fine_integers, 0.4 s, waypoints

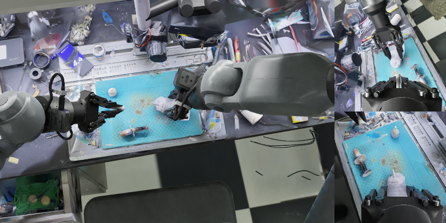R 433 -65 30, 15 37 -92, 92 -40 -1, 41. L 416 53 125, 18 -65 -74, -89 21 -41, 12. Camera 115 -22 1209, 25 -3 -97, -13 -99 0
43276,-6461,2990,-24042,-15711,-4911,4105,41553,5253,12469,15392,-22559,10076,1176

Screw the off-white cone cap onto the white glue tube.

42778,-5901,5507,-23695,-15678,-4820,0,40756,5628,14551,13654,-25860,10418,0
